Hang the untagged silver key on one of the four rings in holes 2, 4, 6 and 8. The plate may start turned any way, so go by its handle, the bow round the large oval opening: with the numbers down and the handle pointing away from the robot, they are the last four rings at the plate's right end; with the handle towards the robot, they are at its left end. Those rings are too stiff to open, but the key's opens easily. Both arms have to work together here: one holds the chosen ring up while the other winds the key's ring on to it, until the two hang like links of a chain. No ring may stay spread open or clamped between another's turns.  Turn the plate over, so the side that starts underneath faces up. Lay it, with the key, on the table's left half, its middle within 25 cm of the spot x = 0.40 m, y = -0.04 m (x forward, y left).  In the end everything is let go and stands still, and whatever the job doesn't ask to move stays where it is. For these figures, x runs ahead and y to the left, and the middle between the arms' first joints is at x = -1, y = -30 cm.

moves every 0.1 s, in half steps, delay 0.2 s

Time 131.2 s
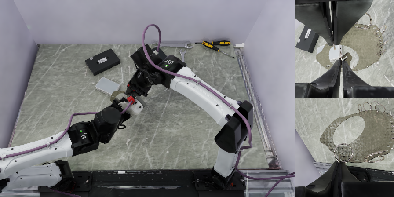C559 R482682363456582536576555466001 L479685356537527589572552454003

R505514497 L496500501
R505514497 L496500501
R505512497 L496498501
R505512497 L496498501
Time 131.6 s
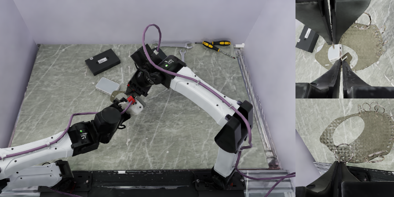C559 R482682363456582536576556466001 L479685356537528589572552454003

R506512496
R504512495
R504512495
R504512495
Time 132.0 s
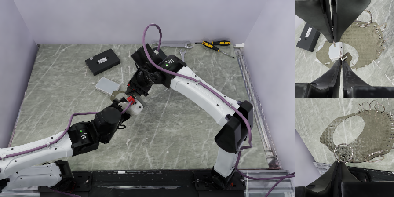C559 R482682364456582536576556466001 L479685356536528589572552454003

R504512495
R504512495
R501508496
R501504498
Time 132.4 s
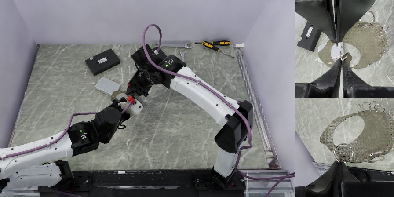C559 R482683363456583535576555466001 L478685356536528589572553455003

hold
hold
hold
hold
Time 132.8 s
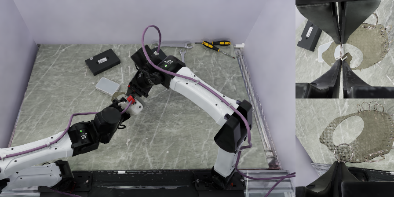C559 R482684363457584534577554465001 L478685356536528589572553455003

hold
hold
R499498497
R497496497
R495496496499500502500
R494496494
R495496496
R497496497
R497496497
R497498497
R497496497
R497498497
R497498497
R497498497
R497496497
R496498499
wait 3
R499498502499502502500
hold
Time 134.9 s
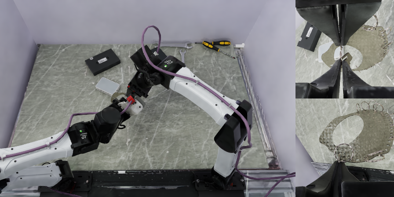C559 R482684363457584534577554465001 L478685356536528589572553455003

R499498502497504501500
hold
hold
hold
hold
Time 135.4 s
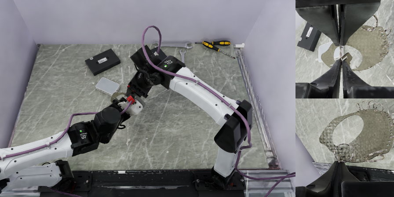C559 R482684363457584534576554464001 L478685356536528589572553455003

hold
hold
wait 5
R499496502
hold
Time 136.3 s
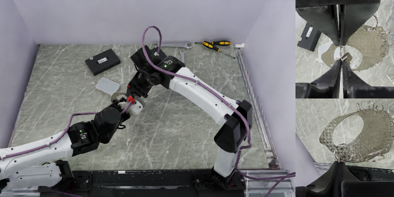C559 R482684363457584534576554463001 L478685356536528589572553455003

R499496502
hold
hold
hold
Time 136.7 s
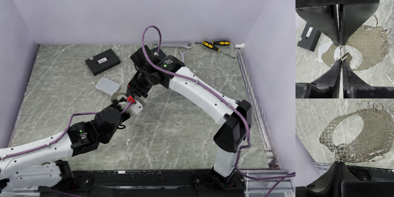C559 R482684363457584534576553463001 L478685356536528589572553455003

hold
hold
R500498500501502503500
hold
R500500500
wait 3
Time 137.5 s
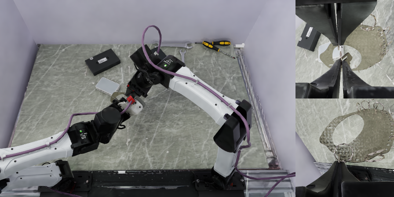C559 R482683363457584534576554463001 L478685356536528589572553455003

R503502499
R505502497
R503498497
R503496497
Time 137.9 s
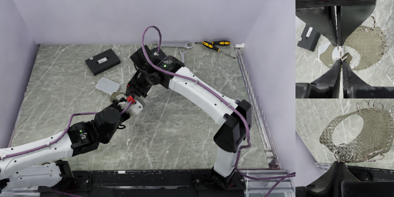C559 R481684363457584534575554462001 L478685356536528589572553455003

R503494499
R503494499
R501496498
hold
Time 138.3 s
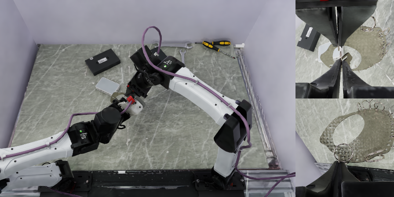C559 R482684363457583534575554462001 L478685356536528589572553455003

hold
hold
R503500499501498498500
hold
R503500497501494496500
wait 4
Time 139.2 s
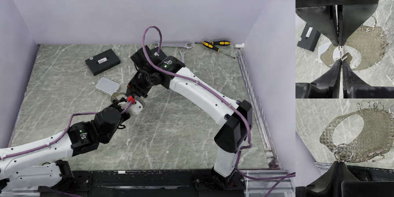C559 R482684363457583534575554463001 L478685356536528589572553455003

hold
hold
hold
hold
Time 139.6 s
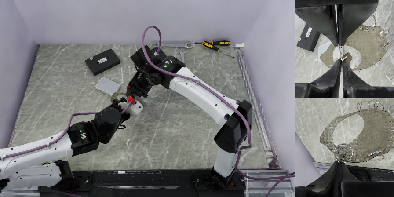C559 R482684363457583534576554464001 L479685356536528589572552455003

hold
R497504501
R497504501
R497504503
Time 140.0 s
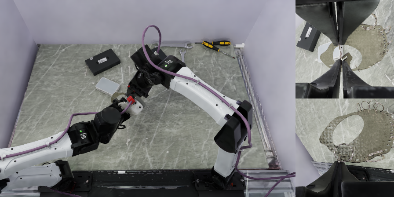C559 R482683362457584534577554465001 L479685356536528589572552455003

R497502501
R497502501
R497502503
R497502501
R497502501
R497502501
R497502501
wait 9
R497500501499502502500
hold
hold
hold
hold
hold
R499500502499502502500
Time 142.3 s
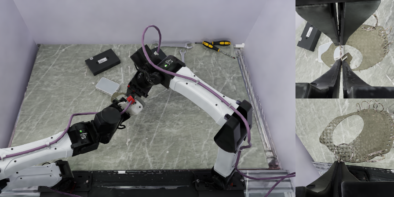C559 R482683363457584534577554464001 L478685356536528589572552455003

hold
hold
hold
hold
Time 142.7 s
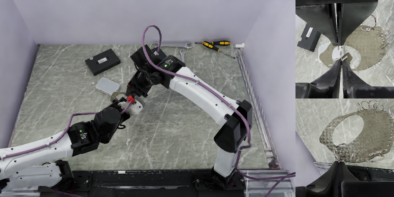C559 R482683363457583534576554464001 L478685356536527589572552455003

R503504499
R503504499
R503504499
R503504499
R503504499
R503504499
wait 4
